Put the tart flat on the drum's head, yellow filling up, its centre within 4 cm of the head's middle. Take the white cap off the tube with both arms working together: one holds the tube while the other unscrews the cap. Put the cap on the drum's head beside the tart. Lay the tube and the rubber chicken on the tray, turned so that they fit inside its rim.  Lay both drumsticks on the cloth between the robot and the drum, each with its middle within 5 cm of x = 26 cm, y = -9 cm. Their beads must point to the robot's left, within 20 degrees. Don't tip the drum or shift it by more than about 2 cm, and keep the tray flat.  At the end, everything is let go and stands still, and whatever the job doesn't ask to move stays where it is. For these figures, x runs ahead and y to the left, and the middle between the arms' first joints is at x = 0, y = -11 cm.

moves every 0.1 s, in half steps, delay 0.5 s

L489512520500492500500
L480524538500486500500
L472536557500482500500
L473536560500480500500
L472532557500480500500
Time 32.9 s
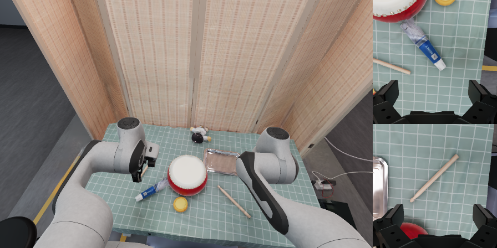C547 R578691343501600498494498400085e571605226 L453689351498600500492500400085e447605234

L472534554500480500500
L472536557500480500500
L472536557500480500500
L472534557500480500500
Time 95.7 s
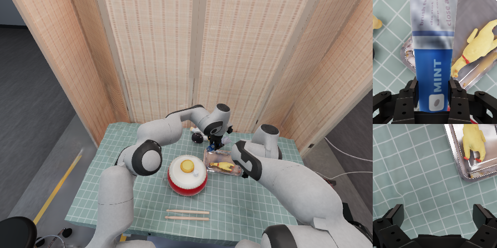C547 R585712368500600500547500588085e565598262 L549730417500600500554500416032e460643340

L510544510500536500490
L507544511500536500490
L504546508500536500490e512524504
L502548507500526500490e513522503
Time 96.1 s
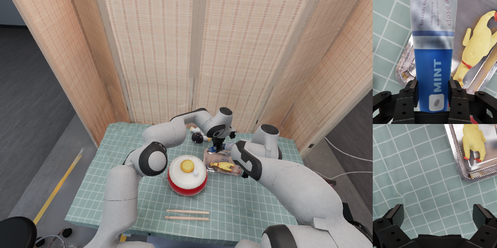C547 R585712368500600500547500588085e565598262 L555738418500600500528500404032e464650343

L502542504501516498490
L500534503501510498490
L498528506500508500490
L498516503
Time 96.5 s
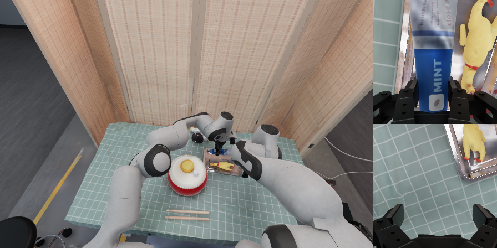C547 R585712368500600500547500588085e565598262 L557747419500600499499499400032e467657344

L499514504
L498514503
L498518503
L499520504
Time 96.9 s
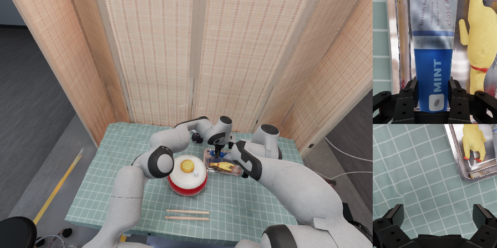C547 R585712368500600500547500588085e565598262 L557754420500600500487500401032e469660345

L499518504
L499512504
L499506504
L498504506
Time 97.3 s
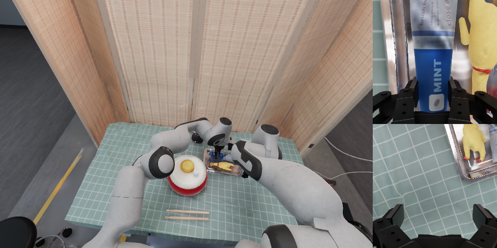C547 R585712368500600500547500588085e565598262 L557757419500600499485499401032e469662345

L498506503502498501517
L499506502500498500517
L499506502500498500517
L496504502500500500510
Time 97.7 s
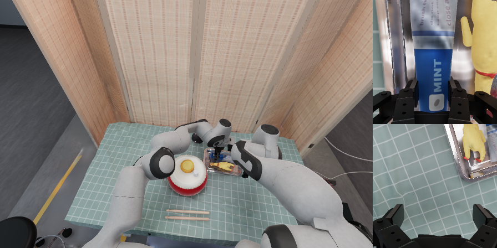C547 R585712368500600500547500588085e565598262 L558760420500600499485499401032e470663345

L496504502
L496504502
L499504502
hold
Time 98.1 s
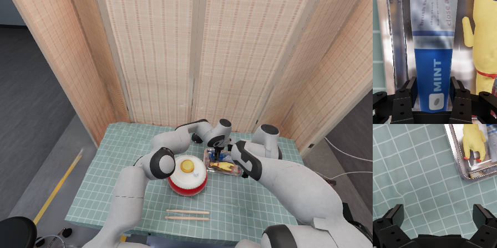C547 R585712368500600500547500588085e565598262 L558760420500600500486500401043e470663345

hold
hold
hold
hold
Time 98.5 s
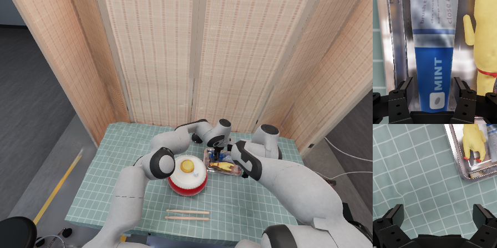C547 R585712368500600500547500588085e565598262 L557760420500600499486499401049e470664345

L500482500
L500462500
L498428499500500500508
L498412496500500500508
L497410495500500500524
L497418495499500502518
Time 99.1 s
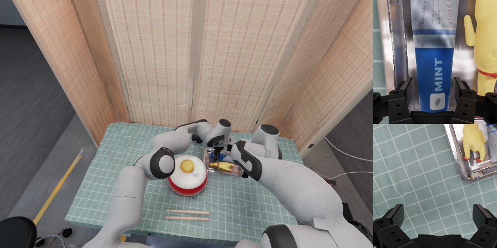C547 R585712368500600500547500588085e565598262 L557760420500600500486500401049e470663345

L498438496497500500525
L500448497497500500516
L500476497498500499507e505480491
L500494497e503486492
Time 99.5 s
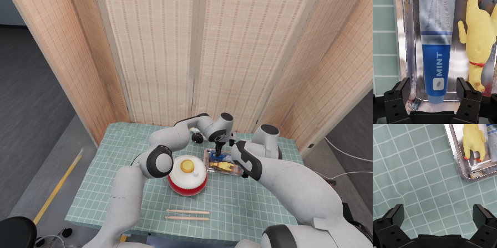C547 R585712368500600500547500588085e565598262 L558745421500600501486501401058e469657344

hold
hold
hold
hold
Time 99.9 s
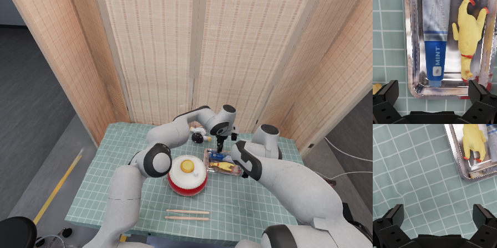C547 R585712368500600500547500588085e565598262 L557733420500600500486500401084e468652342

hold
hold
hold
hold
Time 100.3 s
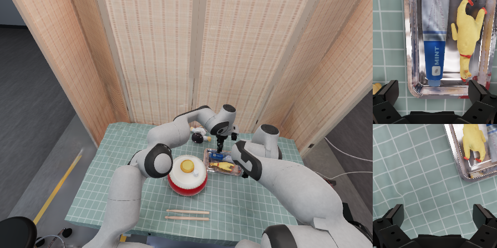C547 R585712368500600500547500588085e565598262 L557733420500600500486500401084e469650342

hold
hold
hold
hold
hold
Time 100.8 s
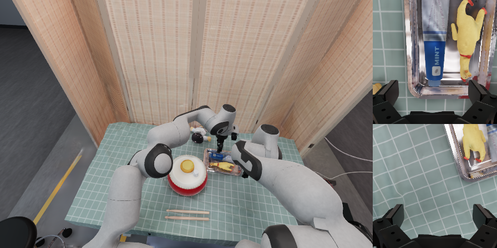C547 R585712368500600500547500588085e565598262 L557733420500600499486499401084e469650342

hold
hold
hold
hold
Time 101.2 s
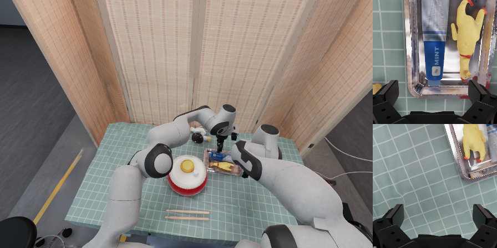C547 R585712368500600500547500588085e565598262 L557733420500600499486499401084e469650342

done
